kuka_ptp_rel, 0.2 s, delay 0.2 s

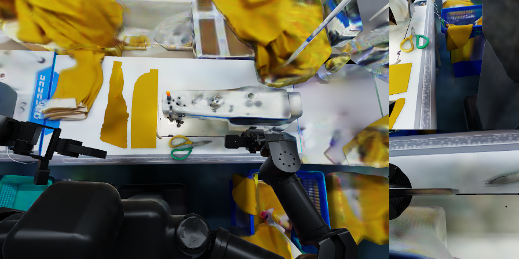R joints 109 -66 -96 -131 -2 17 60, 300 -475 87, 21 0 -98, 98 0 21, 9. L joints 69 103 64 -132 -15 -46 -30, 228 86 156, -14 -70 -70, 15 69 -71, 94. Camera 153 -199 930, 22 -7 -97, -1 -100 7

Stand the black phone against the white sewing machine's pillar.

R: PTP_REL {A1 0.20, A2 -1.06, A3 0.09, A4 0.70, A5 0.12, A6 0.33, A7 -0.07}
R: GRIP(0.0)
